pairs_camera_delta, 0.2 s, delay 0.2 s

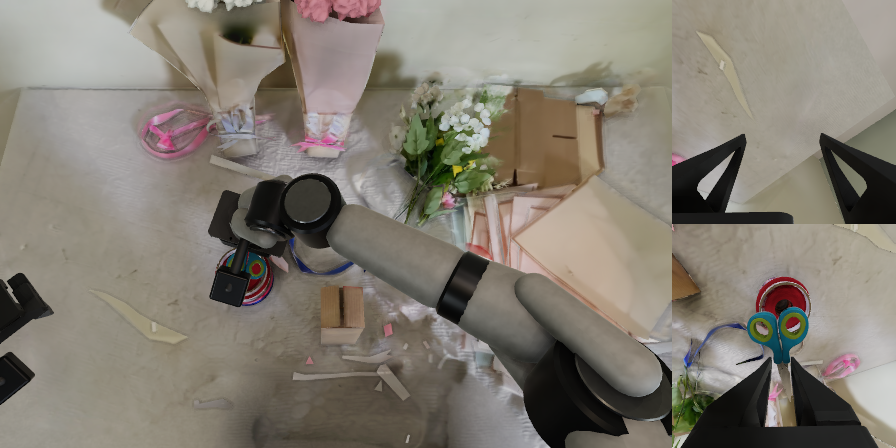R -125 19 657, -16 23 96, -95 -31 -9, 23. L -446 150 600, -4 36 93, -72 64 -27, 88. Camera 764, 3 -36 -93

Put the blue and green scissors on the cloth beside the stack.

R: position x=-111 y=+49 z=+36 rotation rx=+1.6 ry=-0.2 rz=+9.0 grip=-23 | L: position x=+0 y=+0 z=+0 grip=+1
